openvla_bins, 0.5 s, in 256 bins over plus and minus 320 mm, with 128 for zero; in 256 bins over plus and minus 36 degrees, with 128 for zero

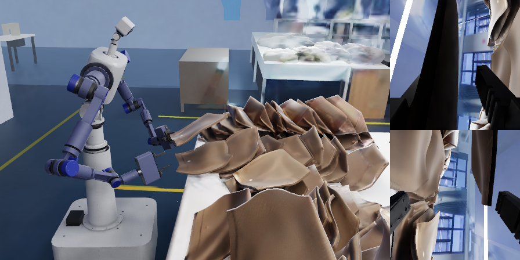R -154 156 1919, 82 -37 43, -29 -93 -24, 67. L -122 32 2235, 61 -15 -77, 43 89 17, 30. Base. Camera 923, 0 -94 -34

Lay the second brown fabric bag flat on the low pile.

128 128 128 128 128 128 212 158 85 176 163 165 160 0 128 128 128
